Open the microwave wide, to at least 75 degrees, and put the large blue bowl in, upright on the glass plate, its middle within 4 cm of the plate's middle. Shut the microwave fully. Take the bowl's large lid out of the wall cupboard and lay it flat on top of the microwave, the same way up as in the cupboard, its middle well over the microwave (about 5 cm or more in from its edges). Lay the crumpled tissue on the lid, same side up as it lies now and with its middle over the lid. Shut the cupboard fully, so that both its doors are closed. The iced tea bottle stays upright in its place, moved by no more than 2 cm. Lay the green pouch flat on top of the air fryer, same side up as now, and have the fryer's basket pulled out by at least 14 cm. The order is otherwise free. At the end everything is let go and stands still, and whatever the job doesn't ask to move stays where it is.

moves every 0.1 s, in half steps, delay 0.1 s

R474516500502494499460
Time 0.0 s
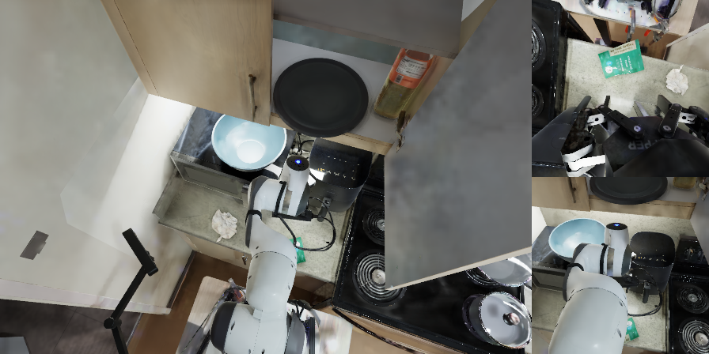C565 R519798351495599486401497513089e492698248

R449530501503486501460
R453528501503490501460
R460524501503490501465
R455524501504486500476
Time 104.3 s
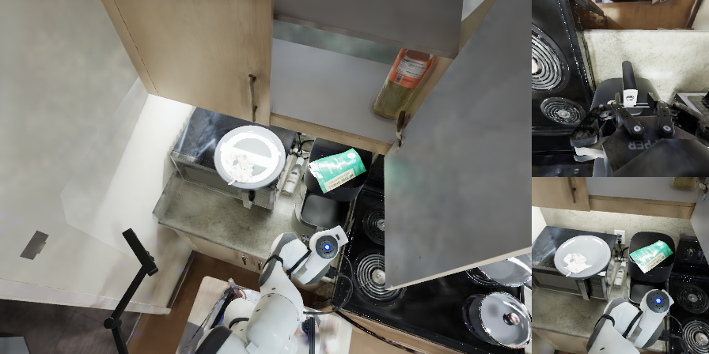C565 R551814327509596526407499536056e479703227

R512392480496516500500
R511392478496516500500
R512392480497516499500
R511394478497516499500
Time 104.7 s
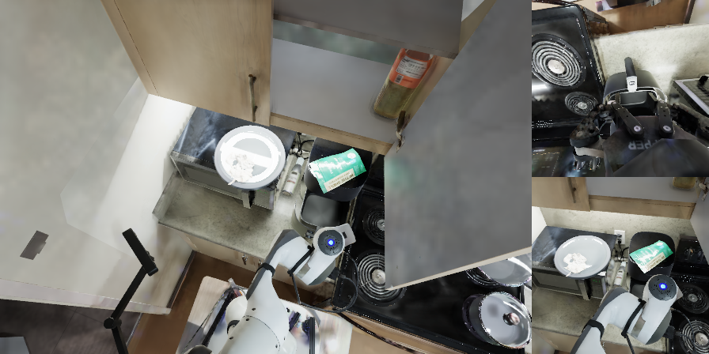C565 R554791323513596524412501547056e467709218

R511394474497516499500
R511394474499516498500
R511394468503514497500
R509398464504512499500
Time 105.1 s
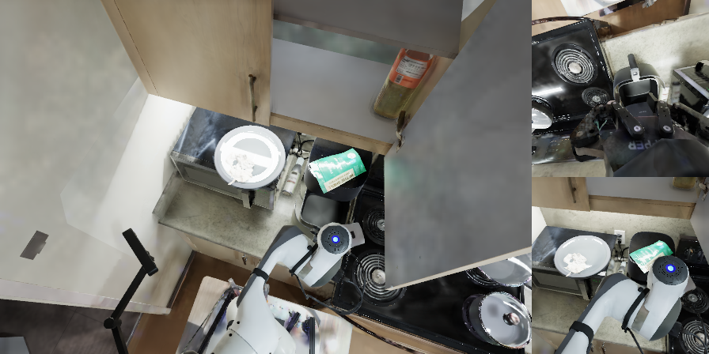C565 R556769317518596523417502556056e461713215

R509400458506510498500
R513400456507508497500
R511402451511506496500
R508406445514506497500
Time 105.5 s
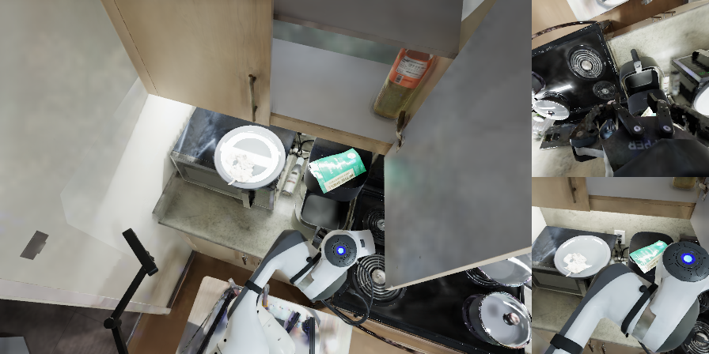C565 R557748308522594528421500562056e456717212

R511408440516504496500
R510412438516502496500
R511414435517500495500
R509416432519498494500
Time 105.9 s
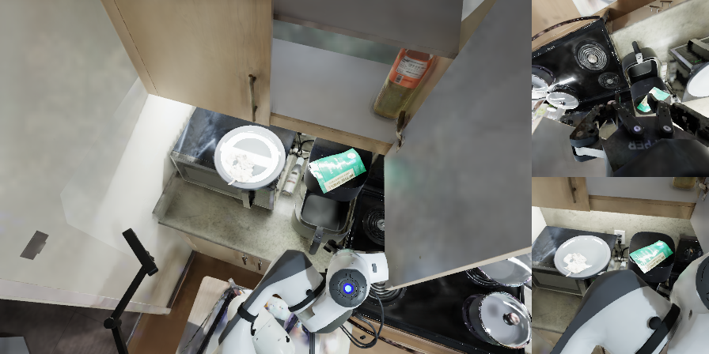C565 R559729295526589538423495564056e453722207

R509418430523496493500
R506418429523496493500
R509418432523496493500
R513416435524496495500
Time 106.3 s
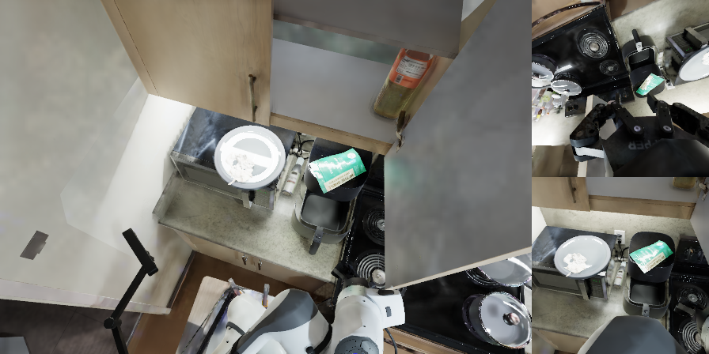C565 R560711280531579553422490561056e452727201

R522412442526494494500
R528408446526492494500
R536406456526490496500
R545404461529488497500
